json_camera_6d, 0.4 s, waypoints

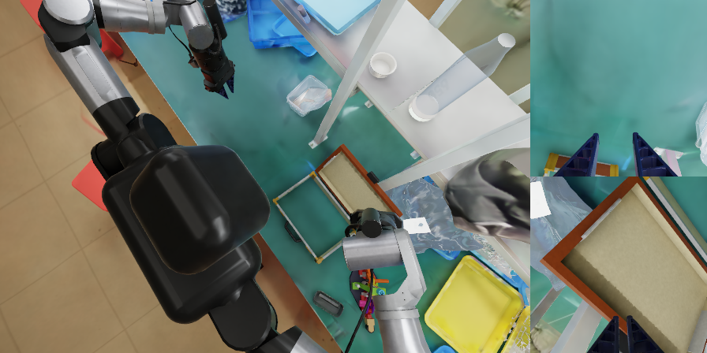R 320 106 740, 37 -6 93, -93 -4 37, 9. L -131 -300 897, 14 32 94, 58 -79 19, 29. Camera 1044, 0 -23 -97
{"right": {"position": [0.320, 0.106, 0.740], "rotation": [-0.016, 0.998, 0.066, -0.929, -0.039, 0.369], "gripper": 0.009}, "left": {"position": [-0.131, -0.300, 0.897], "rotation": [-0.804, -0.514, 0.299, 0.578, -0.795, 0.185], "gripper": 0.029}}

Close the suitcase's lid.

{"right": {"position": [0.312, -0.034, 0.776], "rotation": [0.046, 0.979, 0.197, -0.851, -0.065, 0.521], "gripper": 0.009}, "left": {"position": [-0.131, -0.299, 0.897], "rotation": [-0.803, -0.515, 0.301, 0.579, -0.794, 0.185], "gripper": 0.029}}
